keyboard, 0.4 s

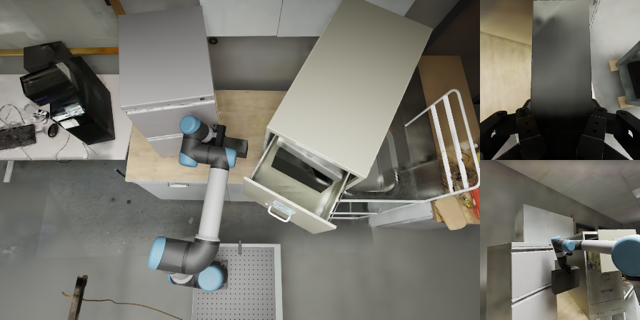R -84 1288 492, 39 92 7, -18 15 -97, 53. Camera 1720, 0 95 30, 100 0 0

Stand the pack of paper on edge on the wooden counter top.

> a9 f110 s17 k7 e4 j1 x40
